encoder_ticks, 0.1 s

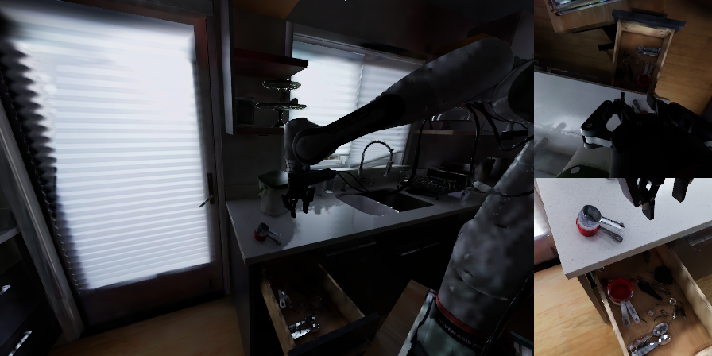R joints 2 -11 15 -128 -1 114 25, 454 132 209, -5 -9 -99, 14 99 -9, 55. Camera 36 606 525, 77 -58 -27, -60 -80 1
2066,1922,2224,589,2032,3349,2329,55

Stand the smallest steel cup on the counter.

2068,1960,2203,573,2059,3479,2194,20
